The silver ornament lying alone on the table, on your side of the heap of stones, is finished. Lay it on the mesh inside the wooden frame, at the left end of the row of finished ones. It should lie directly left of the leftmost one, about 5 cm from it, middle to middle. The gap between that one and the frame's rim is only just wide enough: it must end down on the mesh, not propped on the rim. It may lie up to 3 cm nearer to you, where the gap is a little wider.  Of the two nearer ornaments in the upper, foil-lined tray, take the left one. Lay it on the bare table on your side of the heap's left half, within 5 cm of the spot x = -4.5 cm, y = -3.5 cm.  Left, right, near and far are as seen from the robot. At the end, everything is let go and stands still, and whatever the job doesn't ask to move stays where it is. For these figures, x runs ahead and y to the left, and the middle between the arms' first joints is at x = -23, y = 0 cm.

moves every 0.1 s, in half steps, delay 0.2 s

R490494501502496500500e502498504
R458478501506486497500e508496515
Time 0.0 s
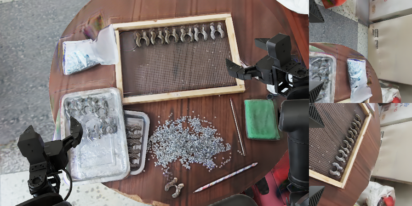C573 R562725358454560566582499558108e600716243 L426726304480558579597502523108e462722186

R412456498513470493500e517490530
R369436486519456492500e525484545
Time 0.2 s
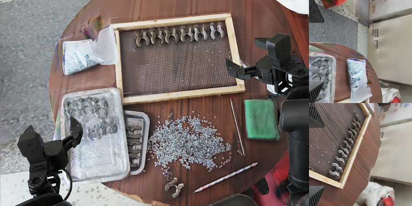C573 R560723358453559565580497560108e601715244 L426726304480558579597502523108e462722186

R341430465523444490500e534476554
R326438437526434487500e540468561
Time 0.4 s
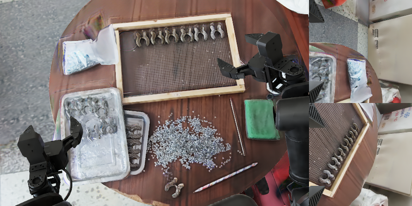C573 R551719358447557562573493568108e603714247 L426726304480558579597502523108e462722186

R324458402524428481500e543460567
R336488365519424478500e547452569
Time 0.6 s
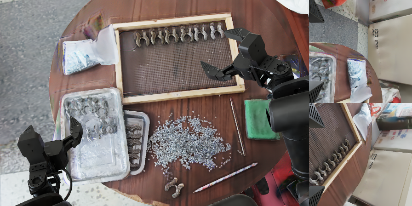C573 R534712354437555555557484581108e606712252 L426726304480558579597502523108e462722186

R361518336513422475500e549444568
R401550318507424471500e552436562
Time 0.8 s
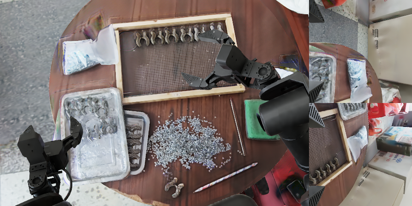C573 R517709343428555542533474591108e611707258 L426726304480558579597502523108e462722186

R445574307503426468500e552432556
R491590308496432467500e553428546
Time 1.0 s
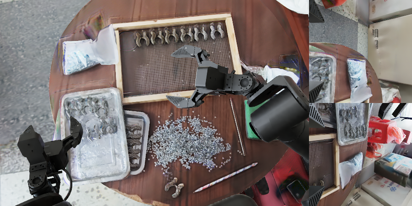C573 R504712326424561524505469595108e616702265 L426726304480558579597502523108e462722186

R532598318490440467500e550426536
R560592336485450468500e547428527
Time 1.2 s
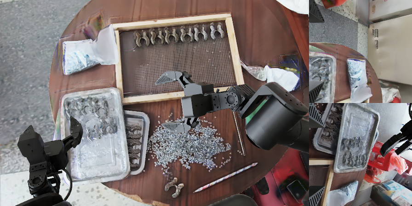C573 R499720306428569505478470593108e621695270 L426726304480558579597502523108e462722186

R578582354483460472500e544432519
R584566376483468476500e539438510
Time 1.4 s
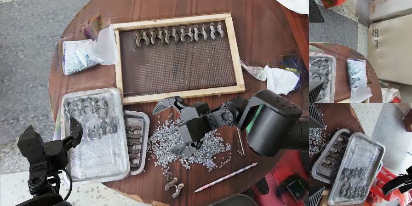C573 R503729288437576488457478587108e626688273 L426726304480558579597502523108e462722186

R579550404484476478500e531450507
R564532431488484483500e522464504
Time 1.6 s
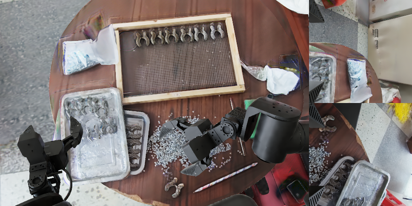C573 R511737274446581475444488582108e630681275 L426726304480558579597502523108e462722186

R539516460493490491500e514478502
R516506484496496498500e506490501
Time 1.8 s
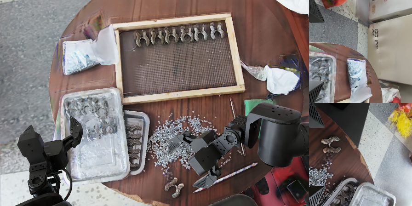C573 R519742265454583467437496578108e633677276 L426726304480558579597502523108e462722186

R502502496
hold
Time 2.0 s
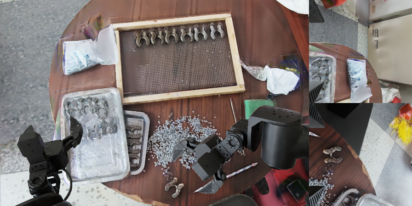C573 R522743262457583464435499576108e634675276 L426726304480558579597502523108e462722186

hold
hold
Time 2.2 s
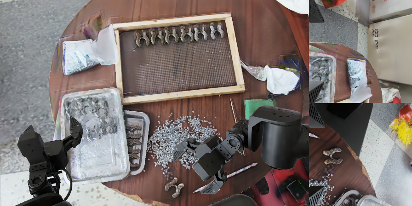C573 R522743261457583464435500576108e635675276 L426726304480558579597502523108e462722186

hold
R485518488500492500460
R472536477500484500460
R471546471498482500460
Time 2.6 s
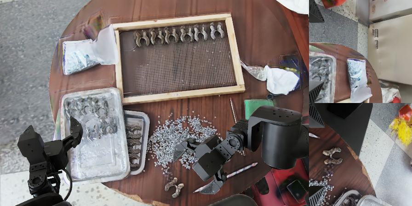C573 R522744261458583464434500575106e634676276 L426726304480558579597502523108e462722186

R476550477498482500462
R487546487498490500478
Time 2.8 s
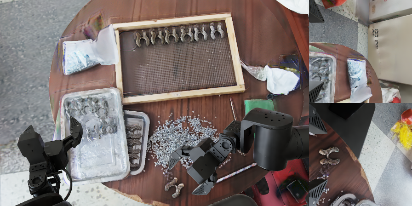C573 R519748259460583461430499571082e630680276 L426726304480558579597502523108e462722186

R495540493500498500488
R498530498500500500495
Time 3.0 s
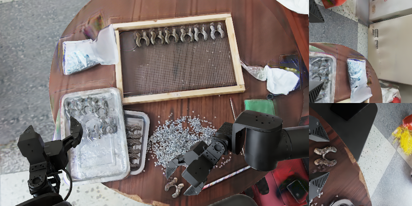C573 R517753257462583459426500567060e627684277 L426726304480558579597502523108e462722186

R501522494
R500510496500500500473
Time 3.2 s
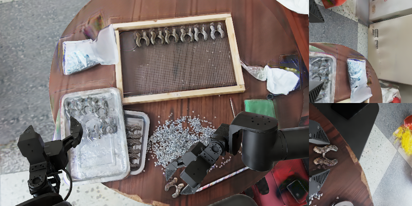C573 R516756257462583459426499567052e626685276 L426726304480558579597502523108e462722186

R500504496500500500474
R502504496500500498480
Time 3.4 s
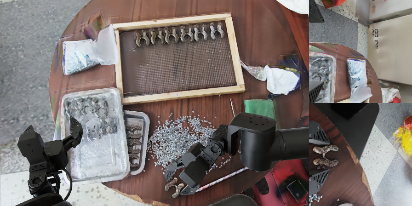C573 R516758257462583459426499567049e626686276 L426726304480558579597502523108e462722186

R504506498500500498488
R504506498498500498488
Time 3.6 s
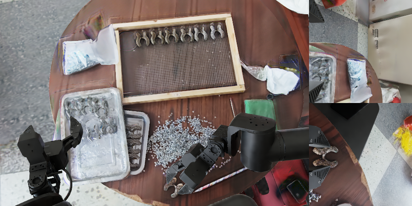C573 R515757257462583459426499567038e626686276 L426726304480558579597502523108e462722186

R506506501498500498488
R506506501
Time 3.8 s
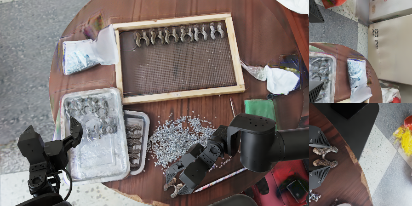C573 R515757256462583459426499567038e626686276 L426726304480558579597502523108e462722186

R506506501
R506506501
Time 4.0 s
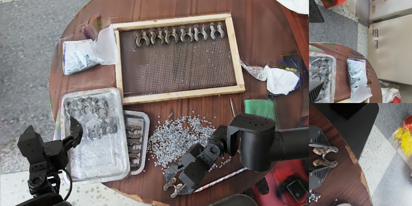C573 R515757256462583458425499567038e626686276 L426726304480558579597502523108e462722186

R506506501
R506506501
R506506501
R506506501
R506506501
R506506501
R506480501500506498490
R506454501500512498490
R492432519502522500490
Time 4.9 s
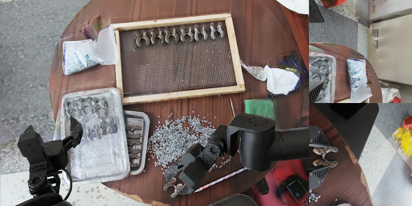C573 R516757257462583459426500567038e626686276 L426726304480558579597502523108e462722186

R482430536502532500490
R476446558504536500490
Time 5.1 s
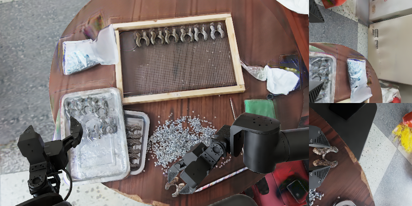C573 R516752257461583461430501572038e627684276 L426726304480558579597502523108e462722186

R471460565504536498490
R470474573504538496490
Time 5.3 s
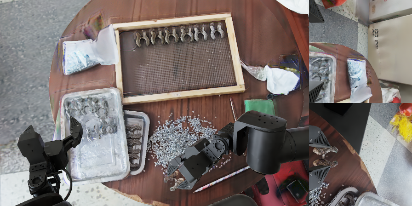C573 R515747262457584467440501580038e626684277 L426726304480558579597502523108e462722186

R466478575504536498490
R467484577504536498490
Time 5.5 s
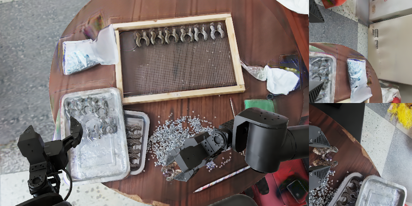C573 R513744269455585474452501588038e623687277 L426726304480558579597502523108e462722186

R467490579502536496490
R465490577503536494490
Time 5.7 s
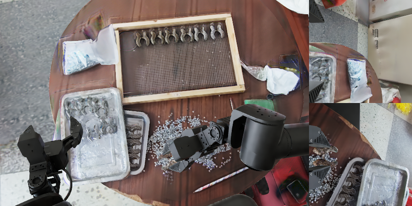C573 R510743277453586481464500593038e619691278 L426726304480558579597502523108e462722186

R465490579503536494490
R465490579502536496490
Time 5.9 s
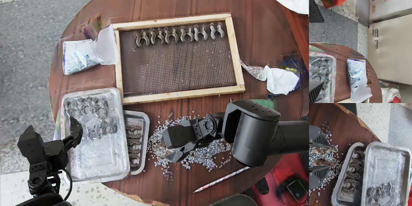C573 R508743285454588488476501597038e612694279 L426726304480558579597502523108e462722186

R471490583503540492490e453438579
R469484597503546492490e443440576
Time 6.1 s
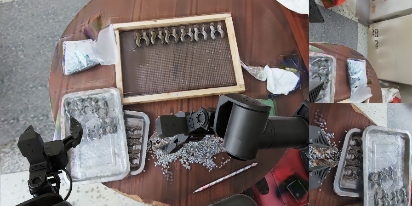C573 R505743291454589493487501599038e606695281 L426726304480558579597502523108e462722186

R466478613501554492490e430452567
R463476621499558492490e420466552
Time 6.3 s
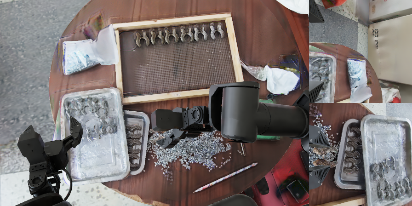C573 R503744296456590497495500600038e603693286 L426726304480558579597502523108e462722186

R460476622499558492490e419472541
R461482614499554494490e430474535
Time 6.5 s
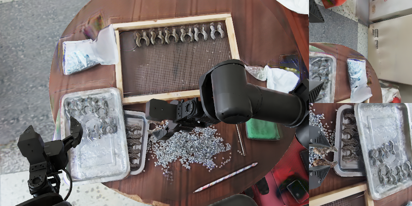C573 R501744304458591504508500600038e599690290 L426726304480558579597502523108e462722186

R465488601498548496490
R470496587498540500490
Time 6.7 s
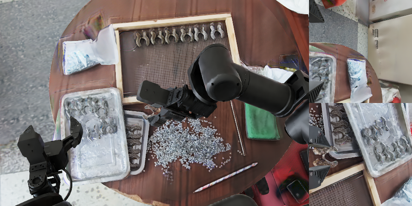C573 R497742315461592511527499596038e592687293 L426726304480558579597502523108e462722186

R471498579500538502490e470474519
R473498580502538502490e476474517
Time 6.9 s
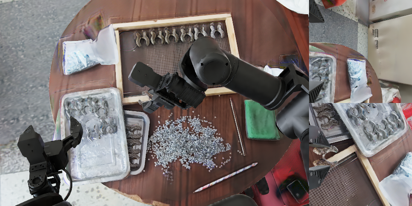C573 R494742325465592517542499591038e586685296 L426726304480558579597502523108e462722186

R475500580504538502490
R473502578505538507490
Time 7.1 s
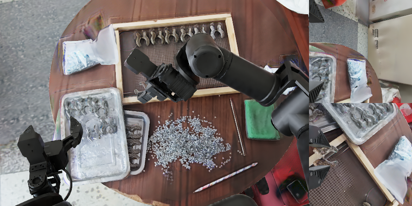C573 R491742333467592522555500584038e583683297 L426726304480558579597502523108e462722186

R472502573505536507490
R474504574507536509490
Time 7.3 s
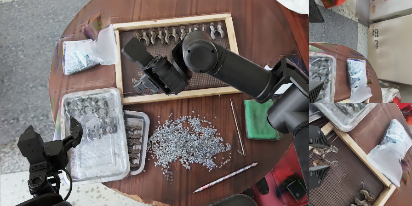C573 R489742341469591528566499576038e580682298 L426726304480558579597502523108e462722186

R472504573509536509490
R474506570511536509490
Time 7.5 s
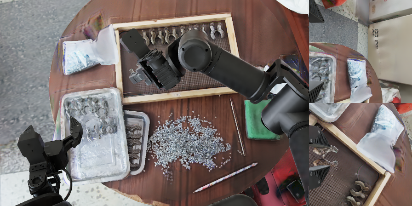C573 R487742349471590534575499566038e576683297 L426726304480558579597502523108e462722186

R475510566511534507490
R478510552509528507490
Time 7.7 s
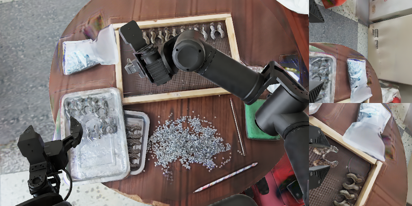C573 R484743357473587541583499556038e573683297 L426726304480558579597502523108e462722186

R484508540508522505490
R490502521506512503490
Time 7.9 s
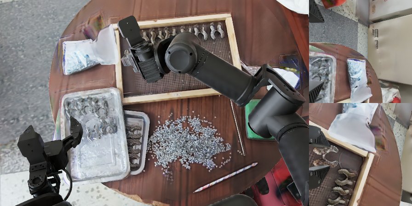C573 R482744363476585547589499546038e569684296 L426726304480558579597502523108e462722186

R495500506
Re503492506
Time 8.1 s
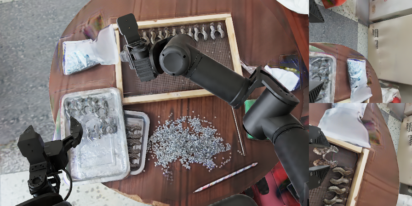C573 R481745367478583551592500540038e566684295 L426726304480558579597502523108e462722186

Re503492506
R500496504
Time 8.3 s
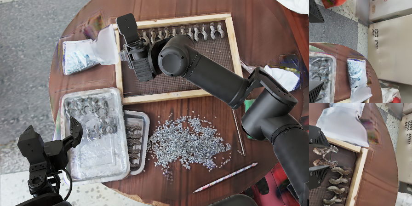C573 R480745367478583552592500539038e566684295 L426726304480558579597502523108e462722186

R498496502
hold
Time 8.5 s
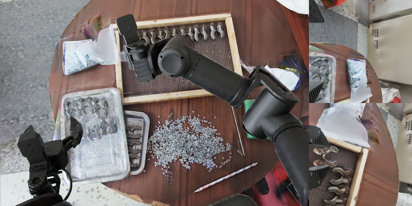C573 R480745367479583552592499539038e566684295 L426726304480558579597502523108e462722186

hold
hold
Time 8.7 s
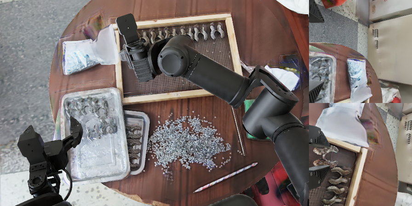C573 R480745367478583552592499539038e566684295 L426726304480558579597502523108e462722186

hold
hold
